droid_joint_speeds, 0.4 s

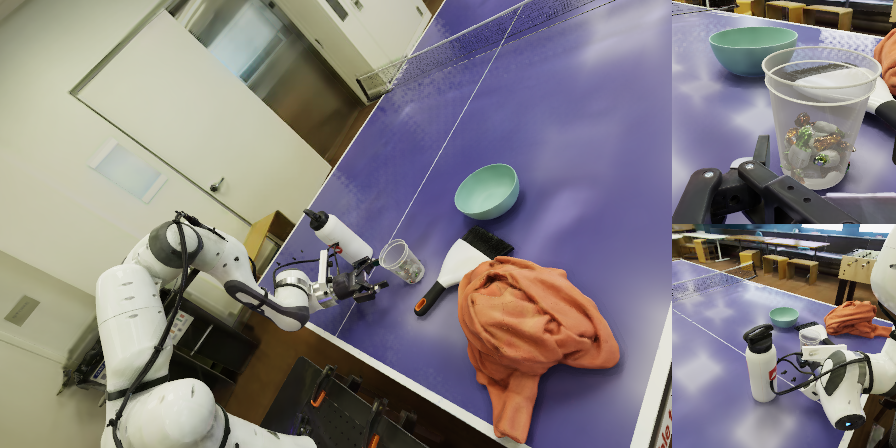R joints 39 52 -1 -119 -91 104 -12, 528 105 71, 65 -73 -22, -75 -67 -1, 88. Camera 249 -692 718, 30 84 -45, 50 -54 -68

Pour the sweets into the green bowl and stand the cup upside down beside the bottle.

[-0.08, 0.04, -0.05, 0.04, -0.10, 0.06, 0.01, 0.00]
